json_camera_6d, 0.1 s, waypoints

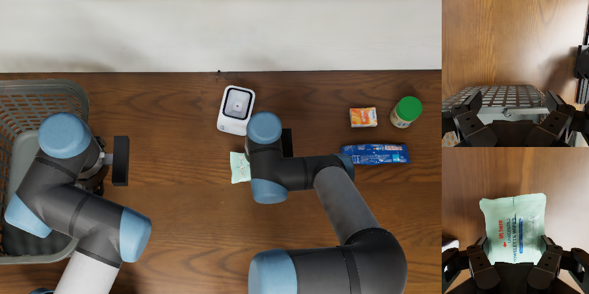R 96 50 1398, 1 33 94, 3 94 -33, 64. L -249 74 1090, 0 33 94, 2 94 -33, 85. Camera 1412, 0 -32 -95
{"right": {"position": [0.096, 0.050, 1.398], "rotation": [1.000, -0.028, 0.004, 0.027, 0.944, -0.328], "gripper": 0.064}, "left": {"position": [-0.249, 0.074, 1.090], "rotation": [1.000, -0.017, 0.005, 0.018, 0.945, -0.328], "gripper": 0.085}}

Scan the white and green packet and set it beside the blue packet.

{"right": {"position": [0.070, -0.045, 1.357], "rotation": [1.000, -0.029, 0.005, 0.029, 0.946, -0.324], "gripper": 0.047}, "left": {"position": [-0.249, 0.073, 1.089], "rotation": [1.000, -0.020, 0.008, 0.022, 0.945, -0.325], "gripper": 0.085}}
